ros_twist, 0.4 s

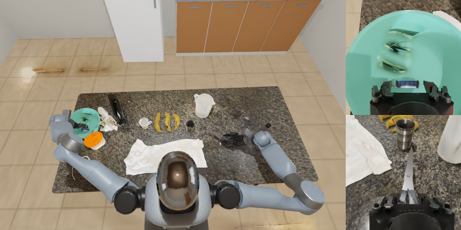R 403 -355 83, 36 55 -75, 87 -49 6, 40. L 553 681 53, 34 -1 -94, -3 -100 0, 68. Camera -91 16 1280, 51 -2 -86, -4 -100 -1

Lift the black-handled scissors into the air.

right_twist: {linear: {x: 0.213, y: 0.345, z: 0.171}, angular: {x: 0.24, y: -0.14, z: -0.10}}
right_gripper: {position: 0.000}
left_twist: {linear: {x: 0.000, y: 0.000, z: 0.000}, angular: {x: 0.00, y: 0.00, z: 0.00}}
left_gripper: {position: 0.070}
